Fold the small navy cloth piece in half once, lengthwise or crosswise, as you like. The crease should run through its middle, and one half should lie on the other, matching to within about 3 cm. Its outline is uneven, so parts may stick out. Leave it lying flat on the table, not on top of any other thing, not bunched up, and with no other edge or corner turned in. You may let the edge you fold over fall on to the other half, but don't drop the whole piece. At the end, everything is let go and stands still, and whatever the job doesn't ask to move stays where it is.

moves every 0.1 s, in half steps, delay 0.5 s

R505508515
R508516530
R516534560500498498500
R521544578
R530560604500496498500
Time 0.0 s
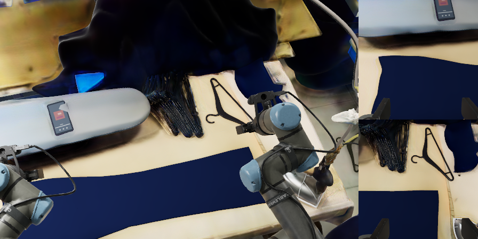C556 R564815456489587547597498526087 L379817409490589545597500523087

R532568615
R534576625500496498500
R532578625500496498500
R532578625501494496500
R530576624
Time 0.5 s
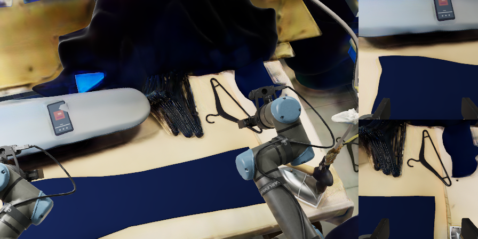C556 R567821467489587548596497527087 L379817409490589545597500523087

R528578624502496498500
R526582624502496498500
R525584621
R523586621500496498500
R521588618500496498500
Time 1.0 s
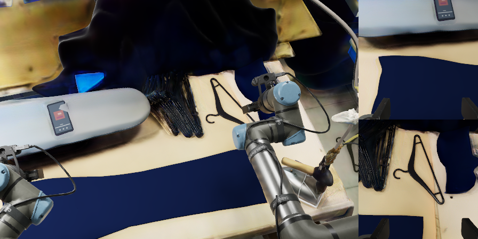C556 R574838494489587548595496530087 L379817409490589545597500523087

R520592616
R514598613500496498500
R511602610502496498500
R505600599
R501594586502496498500
